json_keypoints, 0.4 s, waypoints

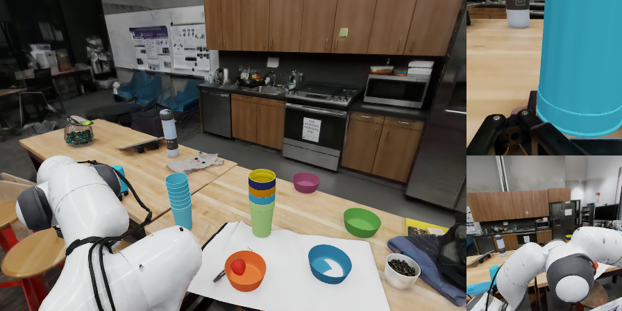R 677 -434 11, -12 -98 -16, -99 12 0, 75. Camera -299 156 653, 47 -77 -43, -86 -51 -4
{"arm": {"points": [690.6, -316.4, 29.9, 723.6, -439.7, 10.9, 629.6, -428.4, 10.9]}}

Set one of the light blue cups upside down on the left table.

{"arm": {"points": [689.7, -314.1, 31.8, 704.6, -435.4, 13.2, 645.6, -428.1, 13.2]}}
